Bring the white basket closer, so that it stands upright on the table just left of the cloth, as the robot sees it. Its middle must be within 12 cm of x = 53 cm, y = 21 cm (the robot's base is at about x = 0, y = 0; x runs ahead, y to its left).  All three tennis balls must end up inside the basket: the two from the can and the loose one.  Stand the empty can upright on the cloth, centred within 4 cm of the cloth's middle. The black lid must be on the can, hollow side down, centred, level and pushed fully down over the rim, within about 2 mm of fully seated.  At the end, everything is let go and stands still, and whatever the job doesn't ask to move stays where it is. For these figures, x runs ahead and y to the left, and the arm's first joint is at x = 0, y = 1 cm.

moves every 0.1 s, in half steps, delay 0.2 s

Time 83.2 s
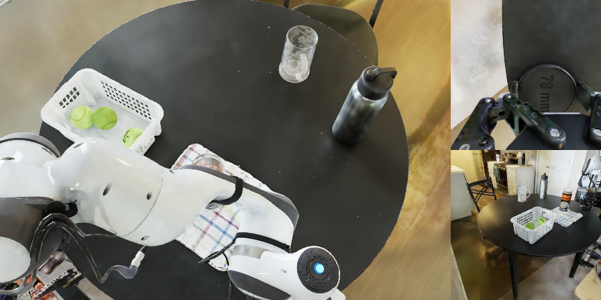C564 R533738271498600499482500598078e433612286

R503504501
R500504500
R499504498
R497480499
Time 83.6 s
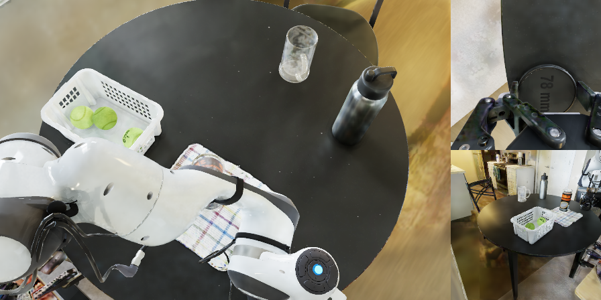C564 R535738272500600500482500598078e433612286

R497454499
R497412499
R496372501
R488356500
R479358501502502506490
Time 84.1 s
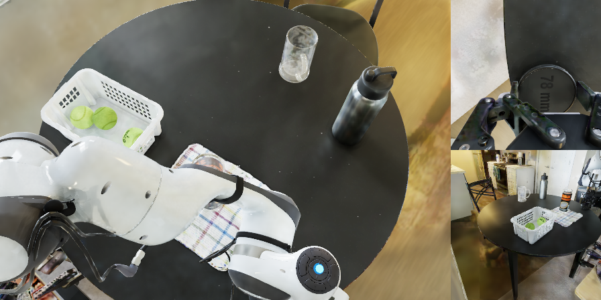C564 R536735271502600499481501598078e432610286

R473398499500504507490
R469438496500504507490
R467470493498506508490
R466486491497506509490
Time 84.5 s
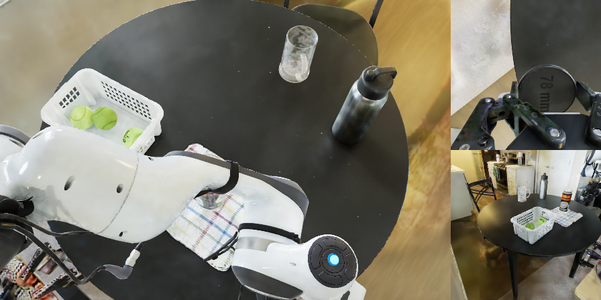C564 R539717272503600501479499598078e428603283

R466490491495506508490
R470488494495504508490
R475486495499504506490
R482484498
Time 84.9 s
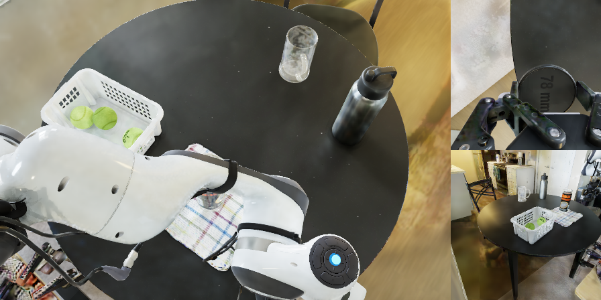C564 R537717272501600500480500598078e427601283

R489488498
R494492499
hold
hold
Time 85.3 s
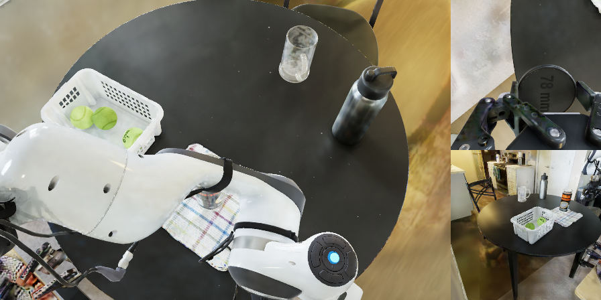C564 R534715271499600500481500598078e426600283

R503504501
R504504502
R506504501
R506504501
R504504499
R504504499
R504504499
R504504499
R504504499
R504504499
R506502501
R506502501
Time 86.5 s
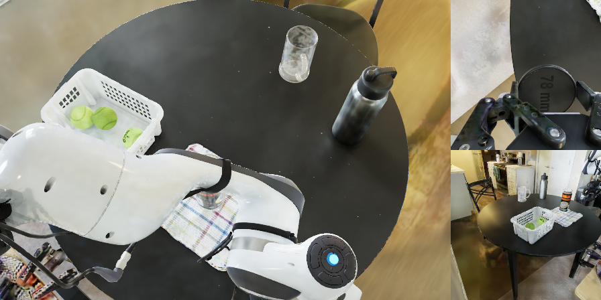C564 R534715271499600500482499598078e426599282

R506500501
R507500500
R507498500
R500486512499496498490
R493476522499494498490
R481458536499490498490
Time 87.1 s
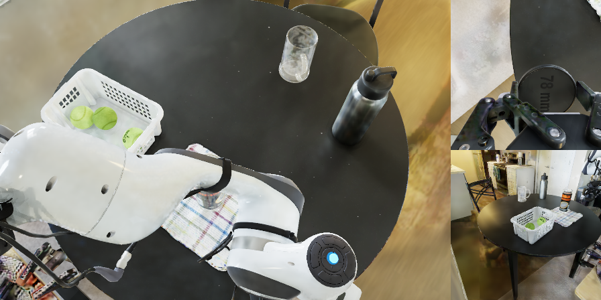C564 R534715272499600500481500598078e425599283

R468442550500488500490
R458426556500486500490
R449420557501486502490
R438420555502486503490
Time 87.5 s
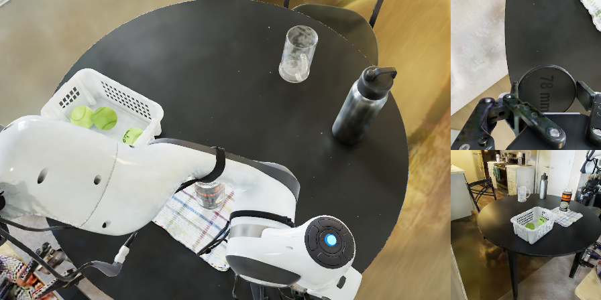C564 R534711277501600499476502597078e423598283

R433424551503488505490
R430430550503488505490
R428432551504488507490
R428438554504486507490
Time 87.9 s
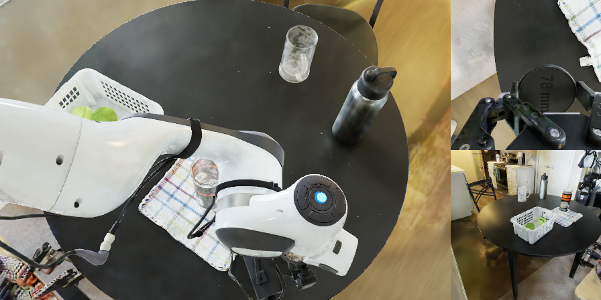C564 R531700287502600498468503595078e417592283

R426440555504486507490
R426444555503486505490
R424446556503486505490
R423450557502486506490
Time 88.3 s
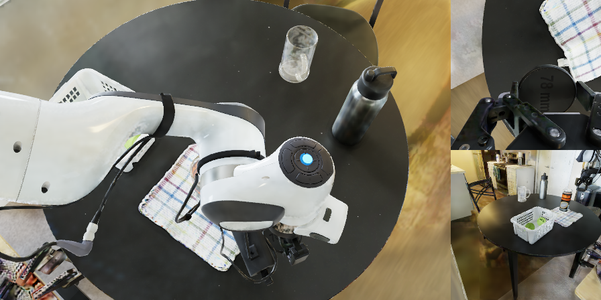C564 R525691296503600498460502592078e411587281

R424454559502486506490
R424458559502486506490
R424462559502486506490
R425466561503486508490
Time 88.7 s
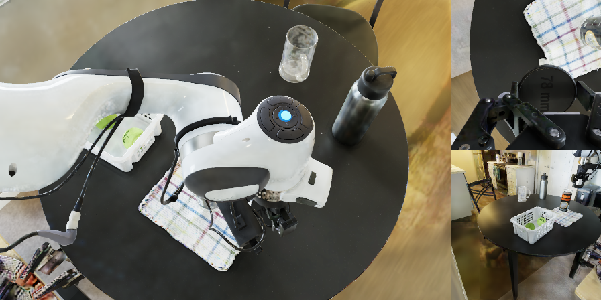C564 R519684307503600498453503588078e405583279

R423468562503486508490
R424472564502486506490
R428474561502486506490
R440482544502490506490
